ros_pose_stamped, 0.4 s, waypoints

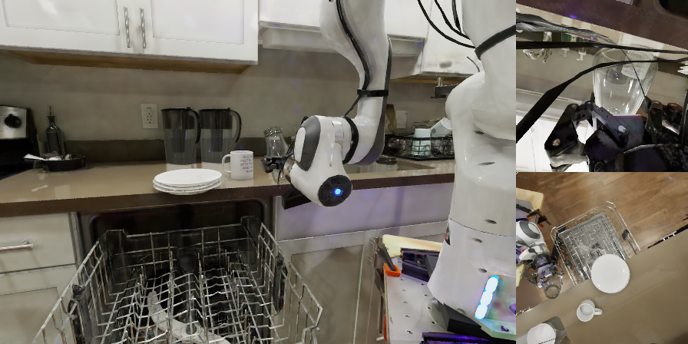R 453 -247 106, 62 -79 6, 78 59 -22, 73. Camera 184 526 224, 39 -90 -21, -92 -40 0
pose: {position: {x: 0.4529, y: -0.2475, z: 0.1059}, orientation: {x: 0.230, y: 0.646, z: -0.389, w: 0.615}}
gripper: {position: 0.0733}

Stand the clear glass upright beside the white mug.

pose: {position: {x: 0.4948, y: -0.3092, z: 0.1228}, orientation: {x: 0.259, y: 0.540, z: -0.402, w: 0.692}}
gripper: {position: 0.0335}
